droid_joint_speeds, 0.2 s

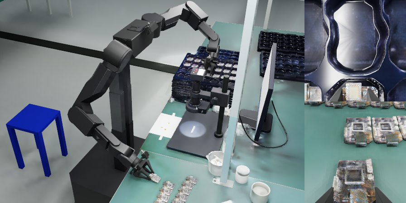R joints 23 31 -17 -86 -30 16 13, 429 -462 16, 86 -2 -52, -1 -100 2, 36. L joints 82 -75 -108 93 42 -55 -9, 442 347 167, 5 -51 -86, -100 -9 -1, 22. Torso joints 60. Base. Camera 967 -1565 1295, -36 74 -56, 90 43 0

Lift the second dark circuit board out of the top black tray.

[0.00, 0.00, 0.00, 0.00, 0.00, 0.00, 0.00, 1.00, 0.01, 0.00, 0.00, -0.01, 0.01, -0.01, 0.00, 0.78, 0.000, 0.000, 0.000, 0.00]
